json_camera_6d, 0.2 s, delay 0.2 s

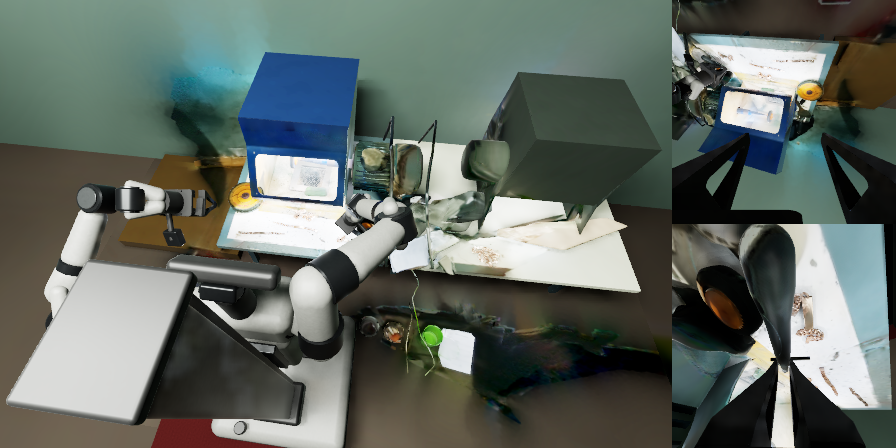R 41 6 1227, -14 27 95, -68 67 -29, 13. L -378 -54 893, 29 0 96, -96 -1 29, 86. Camera 1112, 0 -52 -85
{"right": {"position": [0.041, 0.006, 1.227], "rotation": [0.717, 0.691, -0.092, -0.683, 0.670, -0.290], "gripper": 0.013}, "left": {"position": [-0.378, -0.054, 0.893], "rotation": [-0.013, 1.000, 0.005, -0.956, -0.014, 0.293], "gripper": 0.086}}

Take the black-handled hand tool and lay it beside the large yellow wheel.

{"right": {"position": [0.022, -0.002, 1.181], "rotation": [0.502, 0.852, -0.150, -0.812, 0.404, -0.422], "gripper": 0.000}, "left": {"position": [-0.371, -0.049, 0.908], "rotation": [0.103, 0.988, -0.118, -0.866, 0.148, 0.477], "gripper": 0.076}}
